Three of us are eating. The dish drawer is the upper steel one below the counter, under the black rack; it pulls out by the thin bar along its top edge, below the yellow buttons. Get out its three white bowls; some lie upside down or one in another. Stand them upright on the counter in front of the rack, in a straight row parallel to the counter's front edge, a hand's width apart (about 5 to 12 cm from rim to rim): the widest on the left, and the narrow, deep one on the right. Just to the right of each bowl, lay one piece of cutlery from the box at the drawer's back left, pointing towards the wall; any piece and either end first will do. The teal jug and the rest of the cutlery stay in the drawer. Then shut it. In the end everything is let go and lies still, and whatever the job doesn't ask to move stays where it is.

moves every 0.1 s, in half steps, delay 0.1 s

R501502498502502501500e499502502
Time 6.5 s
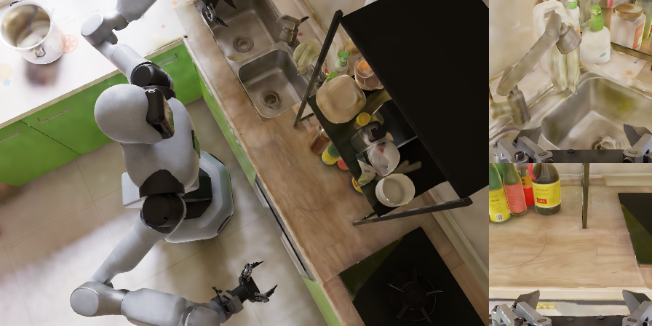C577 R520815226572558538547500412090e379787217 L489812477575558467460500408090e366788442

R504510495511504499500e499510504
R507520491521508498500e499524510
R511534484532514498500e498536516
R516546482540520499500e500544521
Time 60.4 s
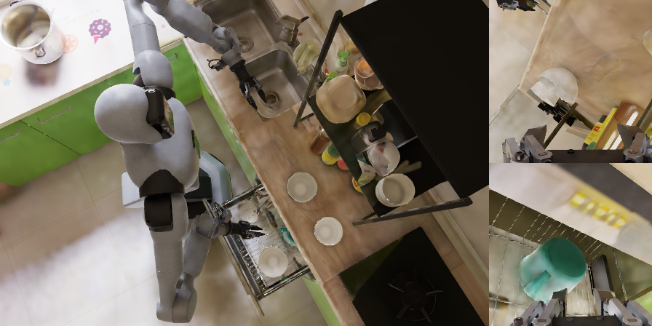C577 R520903264583554488528440425030e436809203 L516833391552534422551561561078e406755467

R514560473504518516500 L480498540492502498500
R514562471504518514500 L480502542494502498500
R514534481502510507500 L489502530
R512536480502510509500 L488502528498500501507
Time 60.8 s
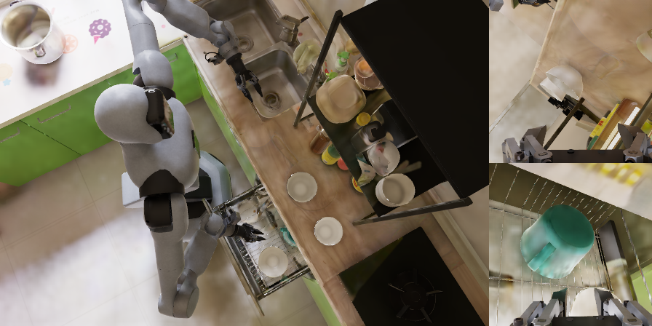C577 R521915259576562481525445420030e437814207 L513832397552529420554562557078e405753467

R511554474503516513500 L481498532494502498507
R517558469503518513500 L482500541494500498505
R514540479502512509500 L487502532496500501500
R514532481502510507500 L489500524496500499500
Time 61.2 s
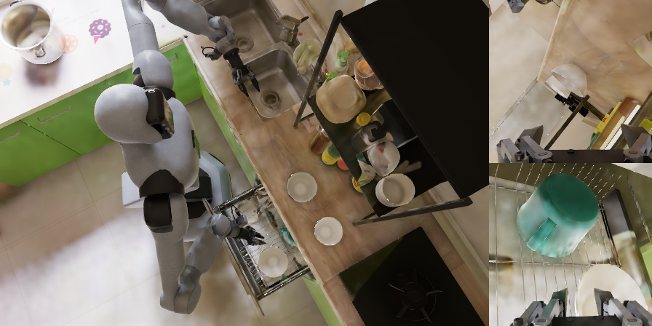C577 R522925254567570475522449417030e437818209 L509831402550525417556564553085e405753466

R511536484504510509500 L490500522
R513530483502508507500 L490502522498500499500
R512522487501508504500 L492500521496500499500
R507518490501506504500e496516513 L495502517
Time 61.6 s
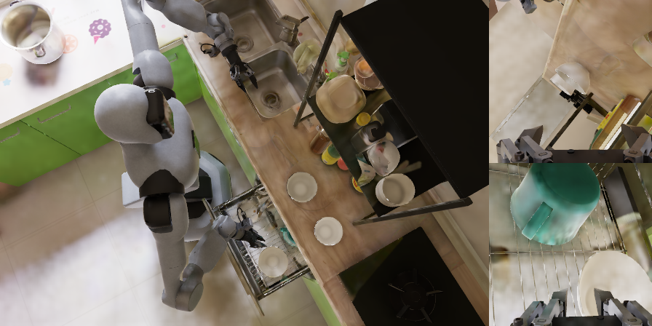C577 R523932250561574473520452414030e438821211 L507830406550522416557564551085e405752466

R508514494501504502500 L495504511
R505514491499504502500 L496502507
R502514494499504504500 L496500507498500499500
R505510497 L497500510
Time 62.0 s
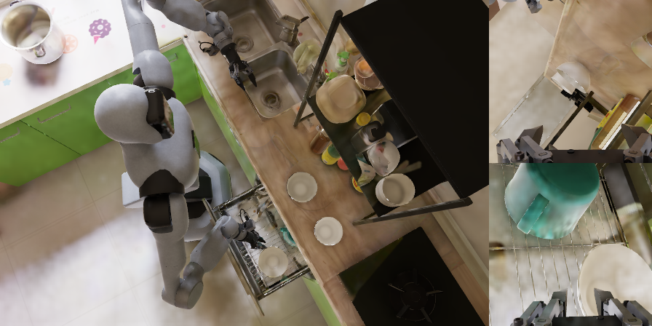C577 R523936249558576471519453414030e438822213 L507830407550521416557565550085e405752466

R509506496502504501500 L497502510
R507508496 L496502505
R507506498499502502500 L496502505498500501500
R506502500 L498502506
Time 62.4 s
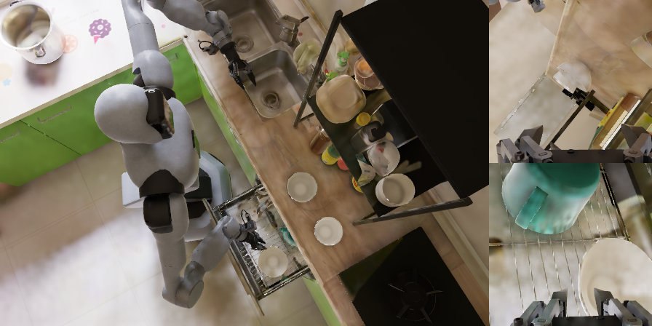C577 R523937248557577471518454413030e438823213 L506830408550520416558565549085e405752466

R508498500 L501502504
R506498500
R506500500
R504500501
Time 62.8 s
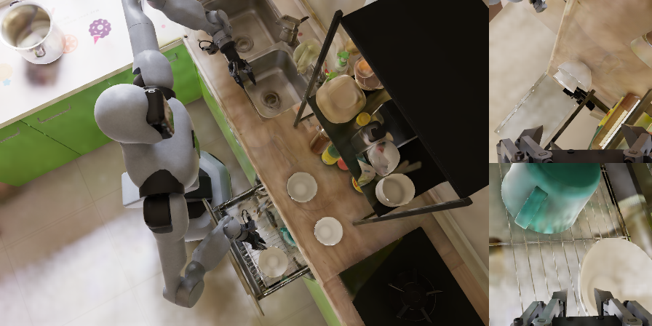C577 R524937248557577471518454413030e438823214 L506830408550520416557565549085e405752466

hold
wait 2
R509512496
R517522492
R517522490
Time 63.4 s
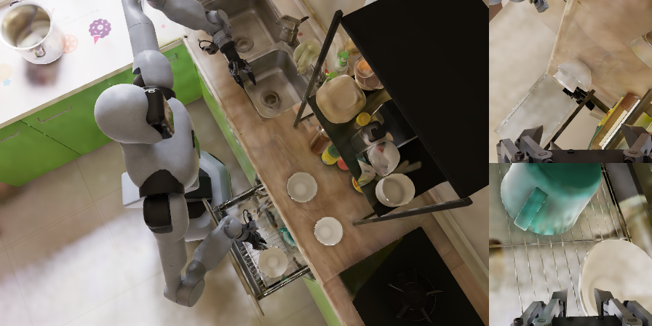C577 R526939248557577471518454413030e439824215 L506830408550520416557566549085e405752466

R512518493
R509516496
R507514496
R505512497
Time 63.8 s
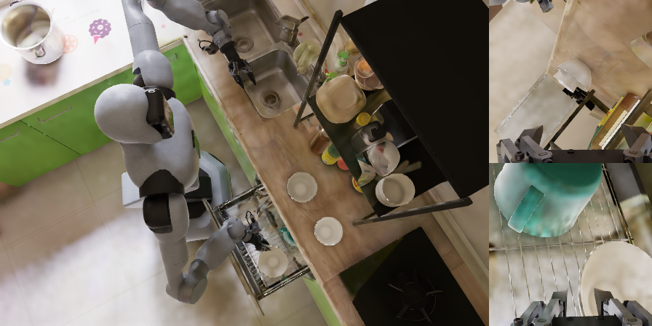C577 R529942247557577470518454413030e441826217 L506830408550520416557566549085e405752466

R505510497
R504508499
R504508499
R504510499
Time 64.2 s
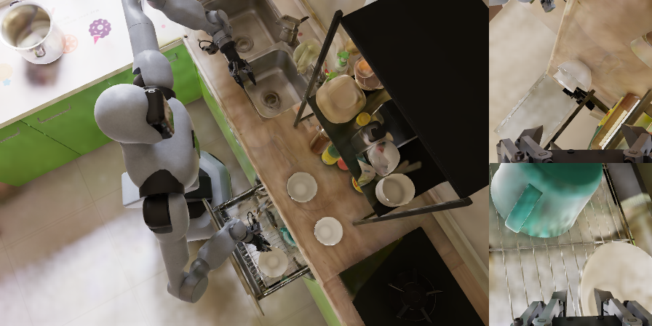C577 R530944246557577470518453413030e441827217 L506830408550520416557566549085e405752466

R502506501502500501470
R500502500500500500470
R498500499500500500482
hold
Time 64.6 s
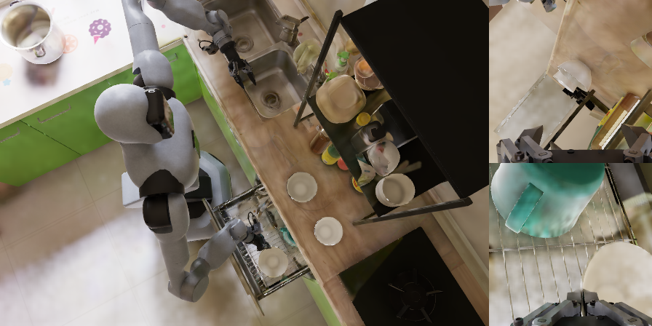C577 R530945246557577471518454413004e442826217 L506830408550520416557566549085e405752466

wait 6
R500452500
R500404500
R503378505501492496497
R496378513503482497497
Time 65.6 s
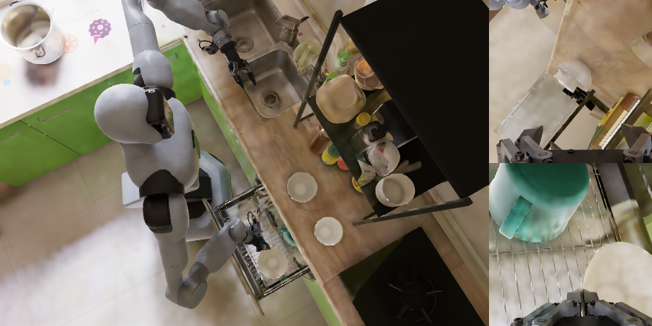C577 R530929246557577472519454413004e441818210 L506830408550520416557566549085e405752466

R477400516500472500497
R471414521501464498497
R462428523500460500497
R462432518499460502497
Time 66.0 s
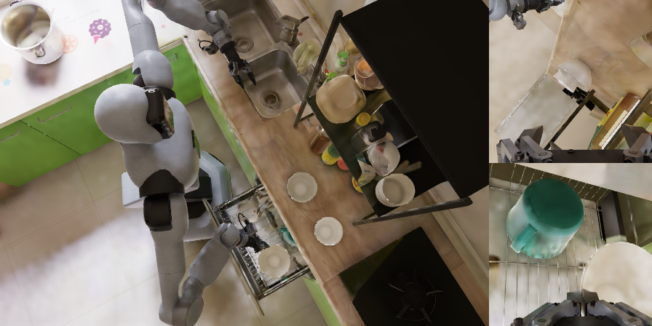C577 R524911249563577486539454421004e441798198 L506830408550520416557566549085e405752466

R465430519502460501497
R466430517500460500497
R462432516500462500497
R462432516500462500497
